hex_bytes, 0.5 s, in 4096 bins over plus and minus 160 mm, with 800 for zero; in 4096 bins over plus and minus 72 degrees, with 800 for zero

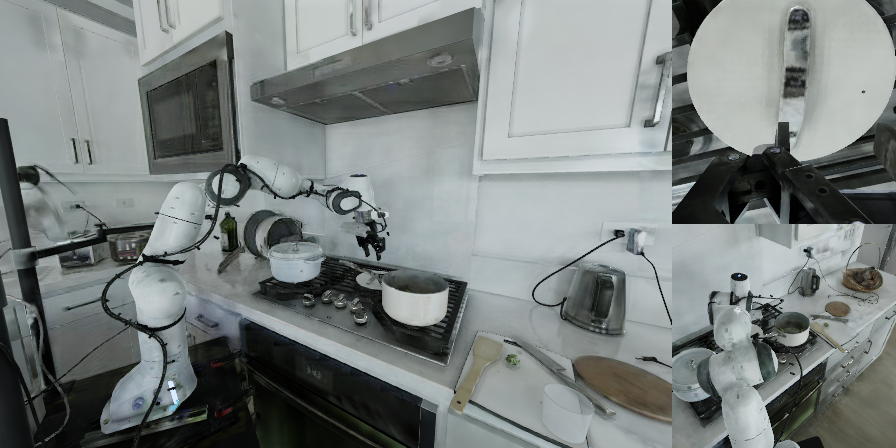R 152 306 1006, 19 96 18, -65 -1 76, 57. Camera 459, 0 16 99, 100 1 0

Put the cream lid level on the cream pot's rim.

8067F3802802800801570
